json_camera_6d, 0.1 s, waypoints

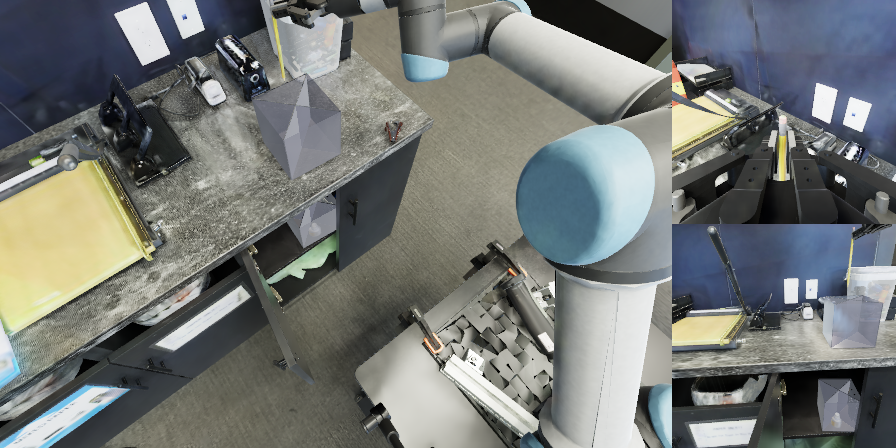R -98 -394 653, -92 -2 39, 20 -88 44, 7. Camera 1147, 0 -45 -89
{"arm": {"position": [-0.098, -0.394, 0.653], "rotation": [-0.337, -0.481, -0.810, 0.204, -0.877, 0.435], "gripper": 0.007}}

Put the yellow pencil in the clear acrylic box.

{"arm": {"position": [-0.099, -0.391, 0.661], "rotation": [-0.341, -0.476, -0.810, 0.205, -0.879, 0.430], "gripper": 0.000}}
